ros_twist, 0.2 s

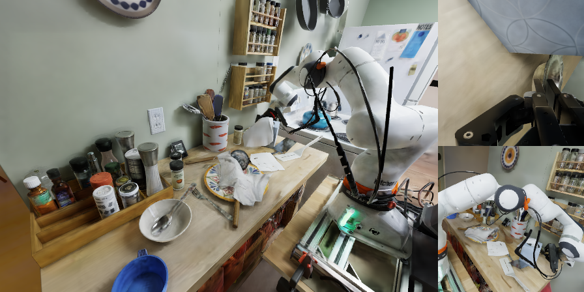R 611 -285 42, 21 74 -64, 30 57 77, 10. Camera 21 644 473, 62 -63 -46, -70 -72 4

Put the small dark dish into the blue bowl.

twist: {linear: {x: -0.010, y: -0.163, z: 0.067}, angular: {x: 0.00, y: -0.01, z: 0.02}}
gripper: {position: 0.000}
